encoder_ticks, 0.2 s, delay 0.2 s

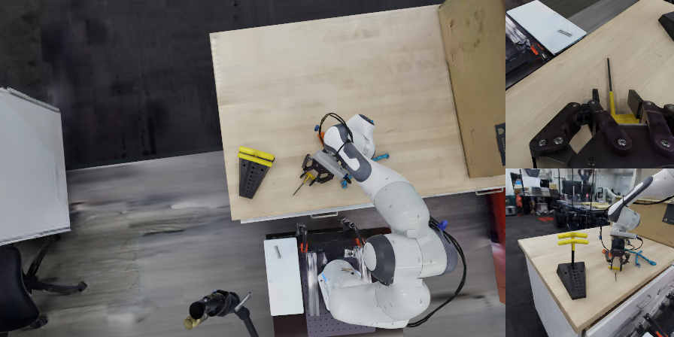R joints -13 29 10 -115 28 100 26, 437 111 20, -55 55 -63, 71 70 0, 45. Camera 416 339 1271, 7 -1 -100, -9 -100 0
1904,2375,2165,744,2365,3190,2348,45

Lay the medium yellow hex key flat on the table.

1928,2251,2181,687,2333,3222,2387,44
